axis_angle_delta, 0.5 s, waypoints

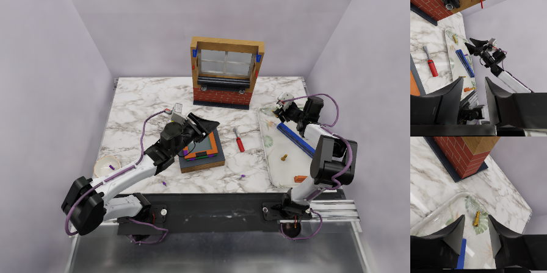R 451 -319 130, 79 49 -36, 61 -64 46, 41. L 272 5 264, 74 -66 -12, -14 -32 94, 40. Camera -167 47 949, 50 -1 -87, -2 -100 0

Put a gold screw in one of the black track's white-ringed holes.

right position: 0.2 -4.3 -6.8; rotation: 0.51 0.71 -0.48 29.3; gripper: 4.1
left position: 0.0 0.0 0.0; rotation: 0.29 0.42 0.86 0.1; gripper: 4.0
